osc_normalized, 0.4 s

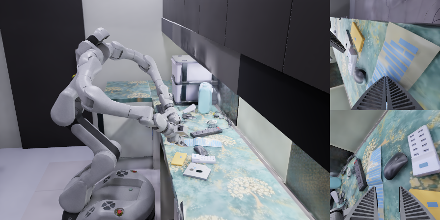R 560 -197 89, 47 63 -62, -3 -69 -72, 49. L 526 -24 15, 40 -68 -62, -32 53 -79, 0. Camera 618 -1758 854, -11 93 -34, 99 12 0

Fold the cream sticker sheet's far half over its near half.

[0.032, 0.185, -0.030, 0.297, 0.034, -0.339, 0.17, 0.000, 0.000, 0.000, 0.000, 0.000, 0.000, 1.00]
